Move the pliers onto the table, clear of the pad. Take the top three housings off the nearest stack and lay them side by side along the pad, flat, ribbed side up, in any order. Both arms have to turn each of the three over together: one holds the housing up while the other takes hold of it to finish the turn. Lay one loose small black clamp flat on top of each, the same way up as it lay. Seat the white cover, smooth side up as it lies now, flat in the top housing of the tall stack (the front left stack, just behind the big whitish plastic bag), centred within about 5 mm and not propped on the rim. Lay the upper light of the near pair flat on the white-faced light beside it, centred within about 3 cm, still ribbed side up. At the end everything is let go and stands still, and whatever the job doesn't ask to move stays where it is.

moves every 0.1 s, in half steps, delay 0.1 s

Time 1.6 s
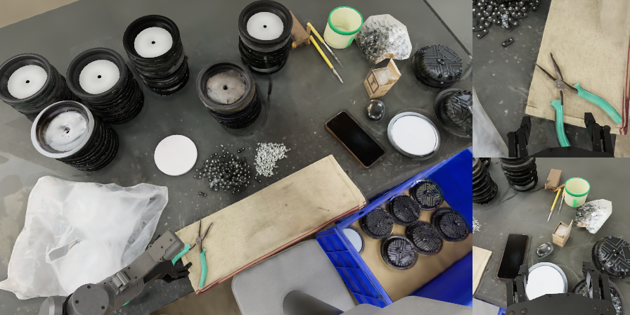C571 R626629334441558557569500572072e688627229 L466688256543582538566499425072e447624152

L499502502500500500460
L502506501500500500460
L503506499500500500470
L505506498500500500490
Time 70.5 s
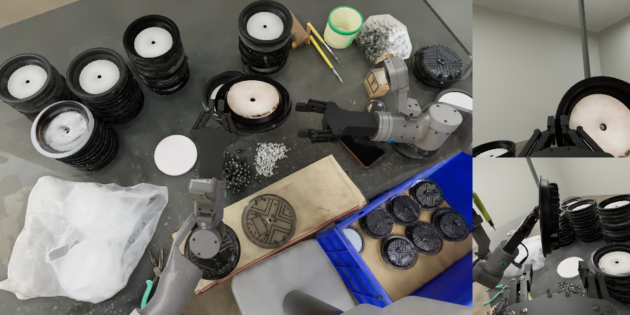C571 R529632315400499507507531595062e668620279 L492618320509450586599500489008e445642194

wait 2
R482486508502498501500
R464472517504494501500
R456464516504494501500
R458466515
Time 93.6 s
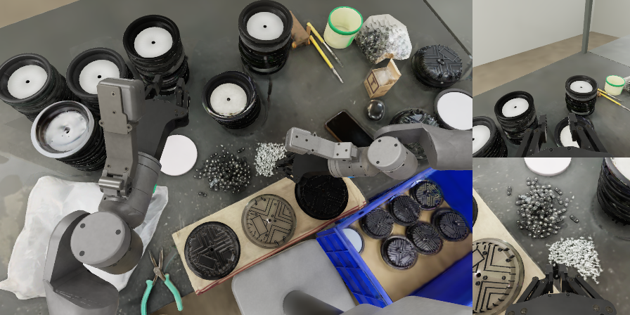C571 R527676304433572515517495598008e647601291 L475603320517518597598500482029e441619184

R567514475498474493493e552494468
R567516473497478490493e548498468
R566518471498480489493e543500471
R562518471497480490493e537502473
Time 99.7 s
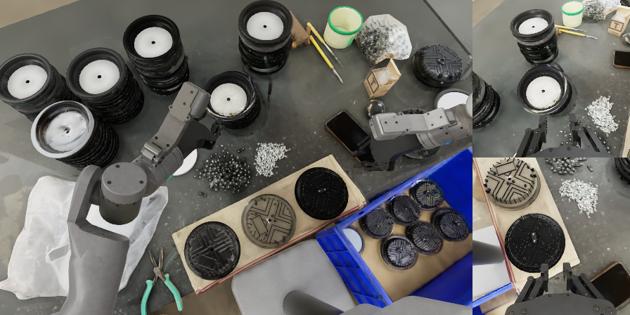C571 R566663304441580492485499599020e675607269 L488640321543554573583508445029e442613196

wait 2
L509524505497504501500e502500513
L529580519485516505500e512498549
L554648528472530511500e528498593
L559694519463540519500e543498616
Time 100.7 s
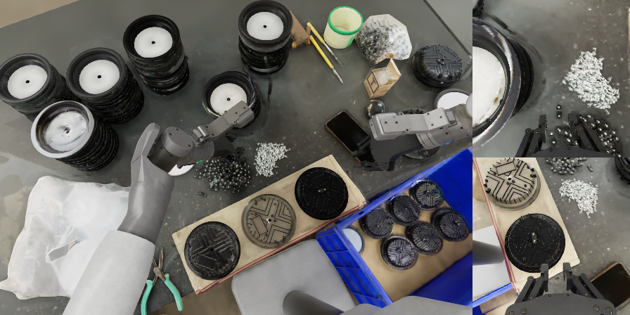C571 R566663304441580492485499599020e675607269 L502686323549580534557500418029e453612223

L498508499
hold
hold
hold
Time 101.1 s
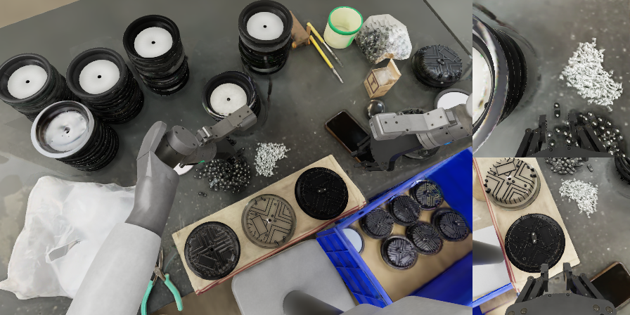C571 R566663304441580492485499599020e675607269 L502689322548582531555500417029e455612226

L501502503500500500490
L504506501500500500490
L506506502500500500494
L508508501
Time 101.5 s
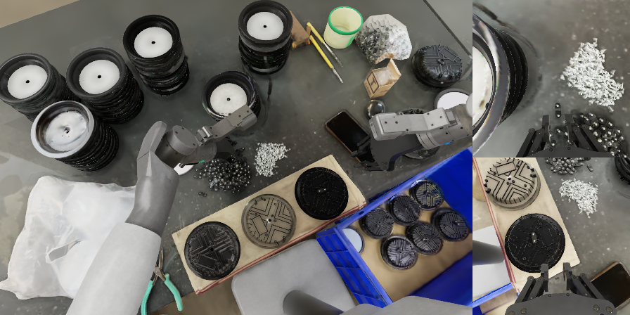C571 R566663304441580492485499599020e675607269 L502689323548582532555500417021e455612226

L510508502
L508506501
L508506503
L508506503
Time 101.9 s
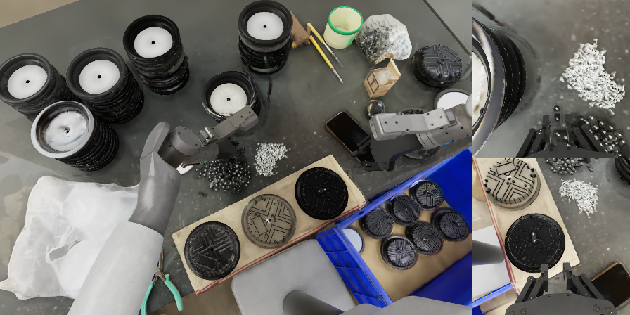C571 R566663304441580492485499599020e675607269 L503691323548582532555500417020e456613226

L508506503
L508506503
L508506503
L507506505
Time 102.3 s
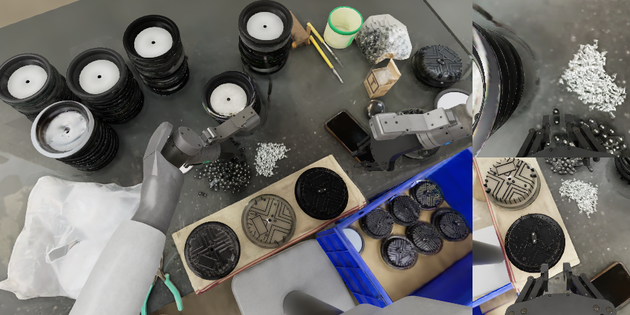C571 R566663304441580492485499599020e675607269 L504692323548582532555500417020e456614227

L507506505
L507506505
L505506504
L505506504
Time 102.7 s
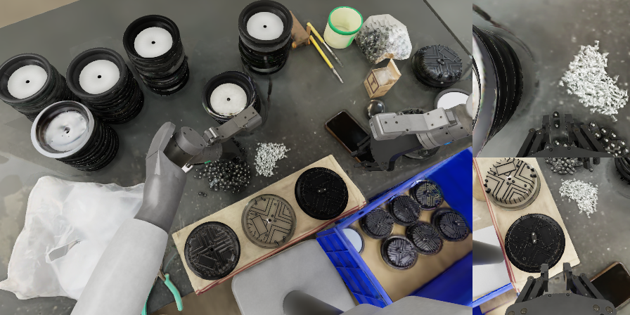C571 R566663304441580492485499599020e675607269 L505693324548582532555500417020e457614228

L504506501
L504506501
L504508501
L502510501
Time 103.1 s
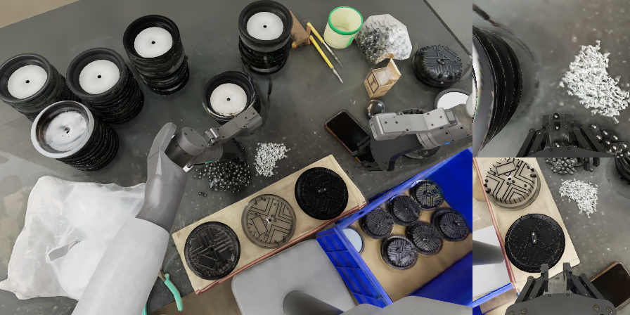C571 R566663304441580492485499599020e675607269 L505694324548582532555500417020e457615228

L502510501
L500510500
L500512500
L500500500
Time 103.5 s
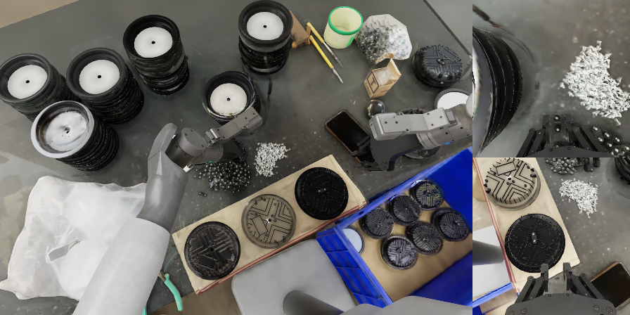C571 R566663304441580492485499599020e675607269 L505695324548582532555500417020e457615228

L500500500
hold
hold
hold
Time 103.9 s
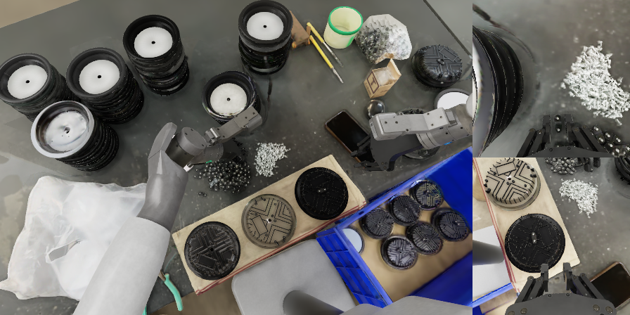C571 R566663304441580492485499599020e675607269 L505695324548582532555500417020e457615229

L501502498500500500480
L501504498500500500480
L501504498500500500491
L500502500500500500493
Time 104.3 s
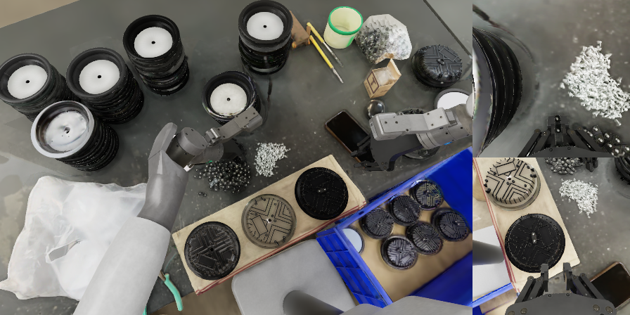C571 R566663304441580492485499599020e675607269 L505695324548582532555500417008e457615229

L495476496502500501493
L490452492500500500493
L494438481501494498493
L505442470503490499493
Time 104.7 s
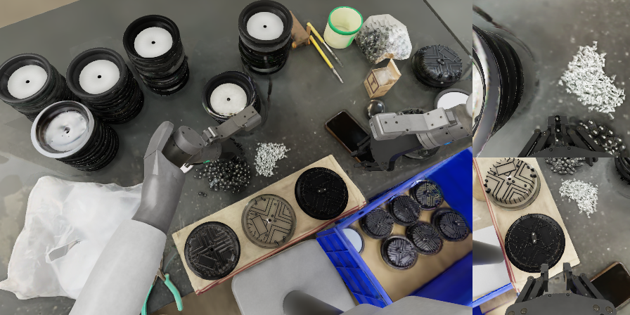C571 R566663304441580492485499599020e675607269 L504690323547582532556500417008e456613226

L507446462502490501493
L510446461500490500493
L506464479501494498493
L502484494
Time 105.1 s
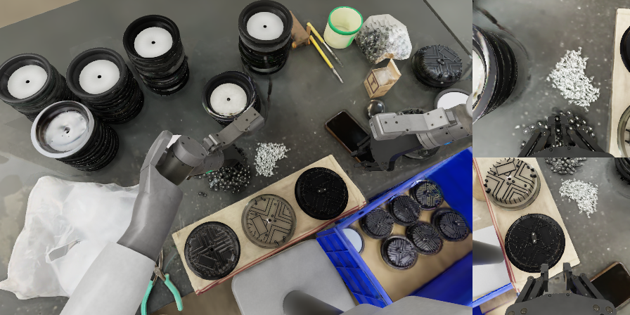C571 R566663304441580492485499599020e675607269 L505680315545582535562500422008e451609218

L500496500
hold
L502496501
L502496501
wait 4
L515502482502512501493e498500495
L551506431503540499493e490500481
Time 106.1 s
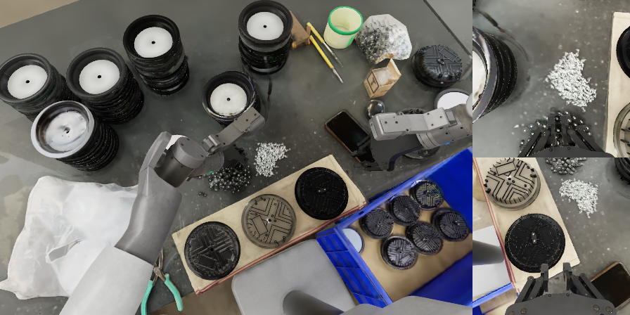C571 R566663304441580492485499599020e675607269 L506679315546582536561500421008e450608217

L584516364501570498493e483500466
L586524316498586499493e480500456
L564524313497582503493e482502457
L532518367497556503493e488502470
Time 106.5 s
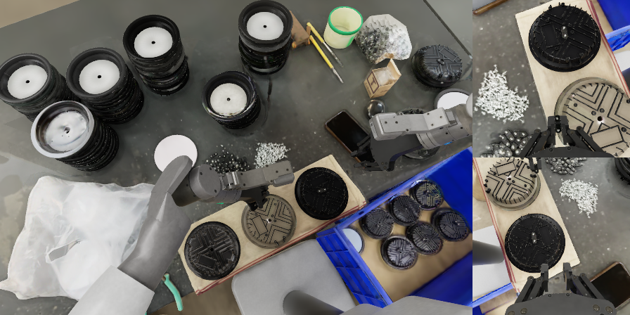C571 R566663304441580492485499599020e675607269 L521682286557581509515501401008e447608211

L512506443497522501493e496500488
L500502487
hold
hold
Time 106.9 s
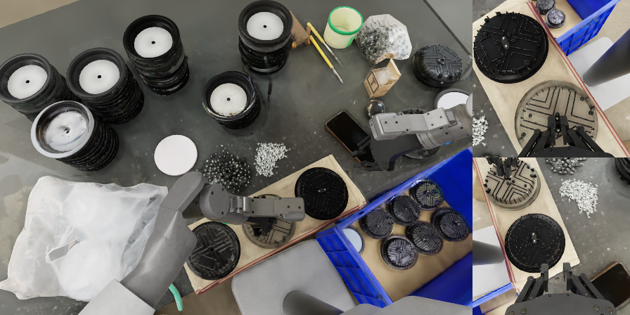C571 R566663304441580492485499599020e675607269 L523683274557582499498500400008e446609208

hold
L498504499
L501508498
L501510498
L500510500
L500510500
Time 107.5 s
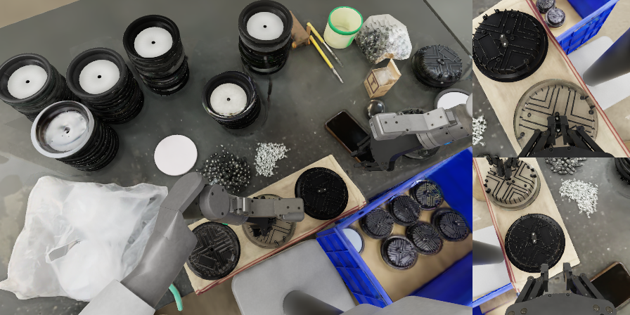C571 R566663304441580492485499599020e675607269 L523684274557582499498500400008e446609208

L502508501
L502506501
L502508501
L500510500
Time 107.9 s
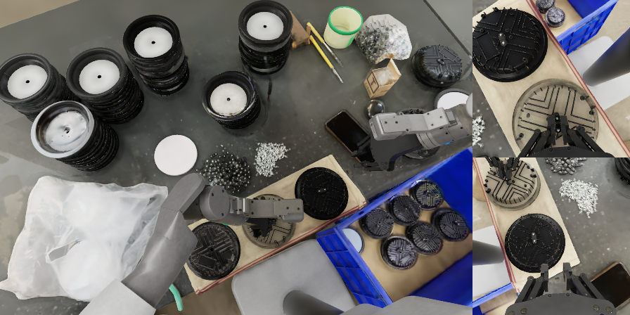C571 R566663304441580492485499599020e675607269 L523686274557582499498500400008e446609208

L500510500
L501510503
L501510503
L500500500
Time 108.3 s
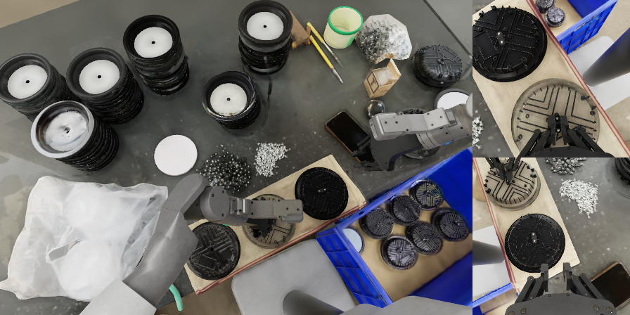C571 R566663304441580492485499599020e675607269 L523687274557582499498500400008e446610208

L500500500
hold
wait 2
L500500500500500500527
L500500500500500500527
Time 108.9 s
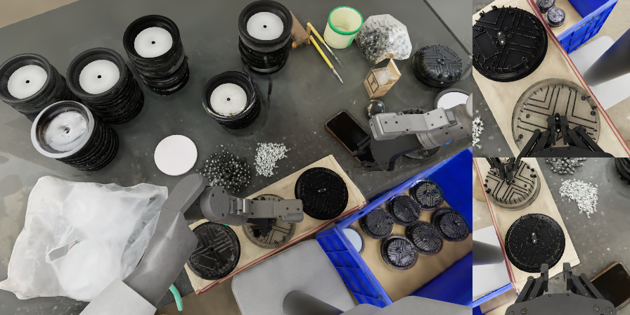C571 R566663304441580492485499599020e675607269 L523687274557582499498500400010e446610208

L500494500500500500521
L500490500500500500505
L487458506
L474428514
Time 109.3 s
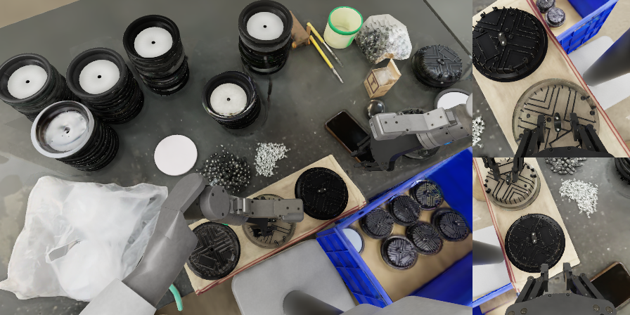C571 R566663304441580492485499599020e675607269 L523685274557582498498499400033e446609208

L462426529
L462438529
L463442527e508464496
L463442527e510460497
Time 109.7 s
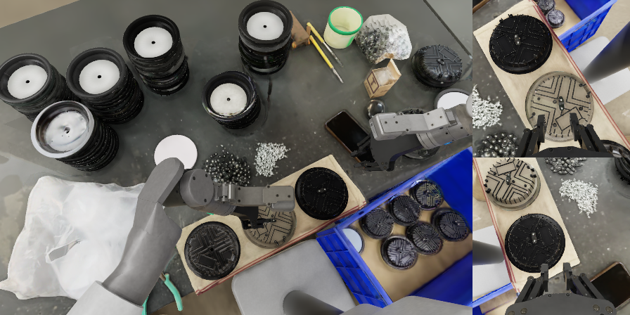C571 R566663304441580492485499599020e675607269 L516671277557582498498499400033e446604206

L475468516
L491490507
hold
hold
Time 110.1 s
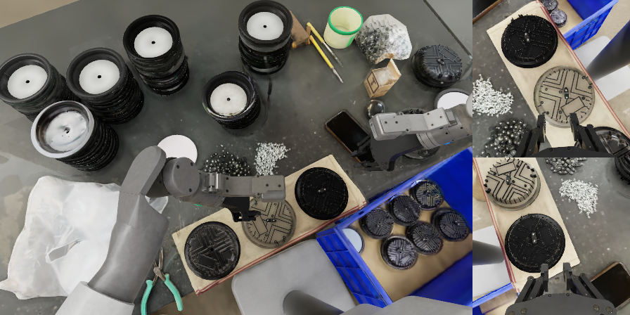C571 R566663304441580492485499599020e675607269 L512666280557582499498500400033e447600206

hold
L501498503501498498500e500500500
L503500510501492496500e498500495
L503502520505482493500e495502490
L500504528505474491500e494502483
L495506532504466489500e491504478
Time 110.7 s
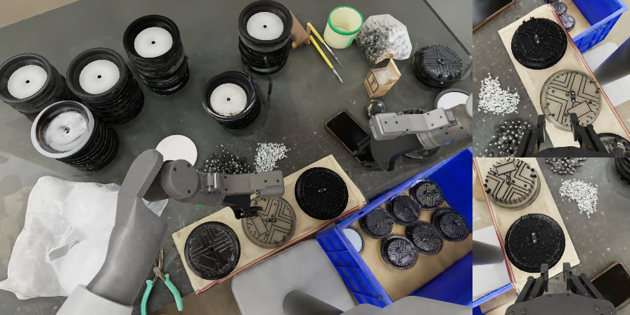C571 R566663304441580492485499599020e675607269 L513666283560580506507502400033e447600204

L486510538504460489500e491506473
L477516539503456491500e489506471
L465520536503452492500e491506467
L452526532500448494500e490508464
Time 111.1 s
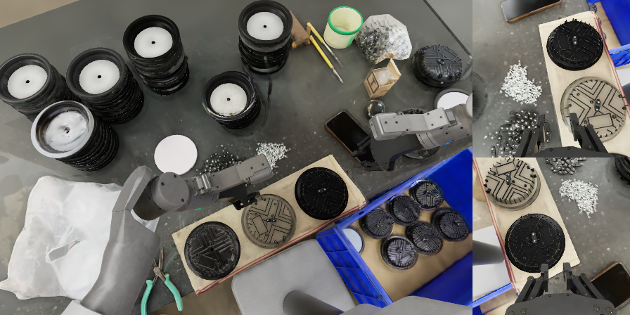C571 R566663304441580492485499599020e675607269 L510668292561574528537504407033e445601199

L442532526498446495500e490508462
L435538515496448499500e492508463
L429544502493450502500e492510463
L429548491490452503500e493510466
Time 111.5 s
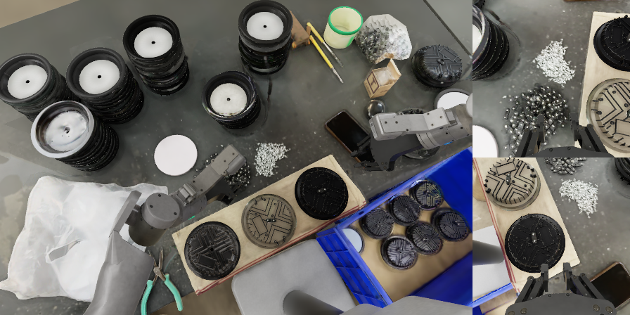C571 R566663304441580492485499599020e675607269 L497675298547574548570501429033e443603192

L430548481490458505500e495510468
L437546473490464505500e496508469
L445540469490468505500e497508473
L456534469490474505500e497508478
